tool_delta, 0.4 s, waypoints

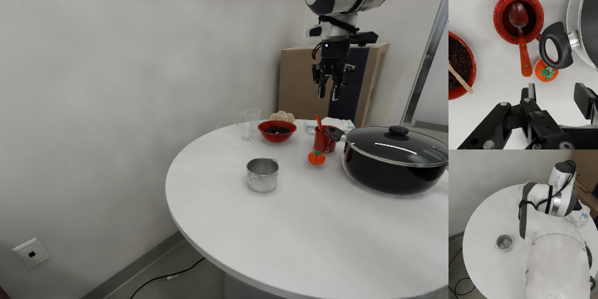R 319 185 685, 2 100 -2, 46 -3 -89, 43. Camera 412, -3 46 89, 100 6 0

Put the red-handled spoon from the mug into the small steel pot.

R510466523503499488501
